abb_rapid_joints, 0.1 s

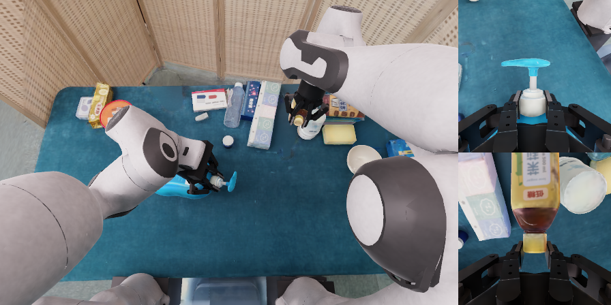R joints 4 21 -4 -110 7 110 -30, 533 -228 156, -33 9 -94, -31 -95 2, 28. L joints -5 -11 -15 -156 -56 131 84, 326 26 159, -17 -57 -81, -97 26 2, 28. Camera 147 -11 849, 37 0 -93, 2 -100 1
T_ROB_R: MoveAbsJ [4.0,20.5,-4.2,-109.7,6.9,110.4,-30.3], vmax, fine, tool0;
T_ROB_R: g_MoveTo 28.4;
T_ROB_L: MoveAbsJ [-5.1,-10.6,-14.5,-155.6,-56.3,130.8,84.0], vmax, fine, tool0;
T_ROB_L: g_MoveTo 28.1;

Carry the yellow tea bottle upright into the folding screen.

T_ROB_R: MoveAbsJ [2.4,26.1,-3.4,-95.9,9.5,95.0,-30.4], vmax, fine, tool0;
T_ROB_R: g_MoveTo 0.4;
T_ROB_L: MoveAbsJ [-2.1,-15.0,-8.8,-156.2,-57.8,120.3,89.0], vmax, fine, tool0;
T_ROB_L: g_MoveTo 0.0;
